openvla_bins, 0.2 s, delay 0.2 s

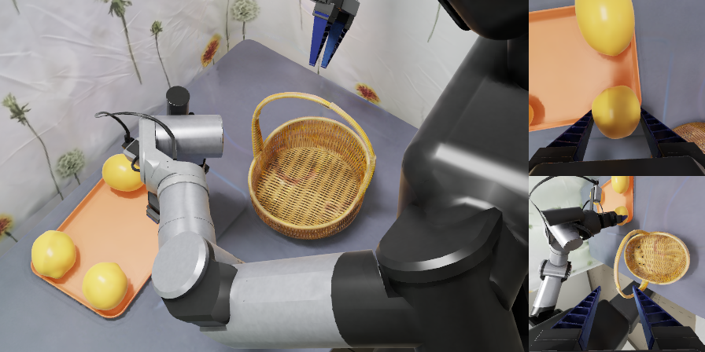R 88 -188 890, -33 90 27, 39 -13 91, 60. L -169 55 1063, -19 37 91, 61 -68 41, 75. Camera 968, 0 -54 -84

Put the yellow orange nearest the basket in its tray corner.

128 128 128 128 128 128 147 132 121 109 128 128 128 142
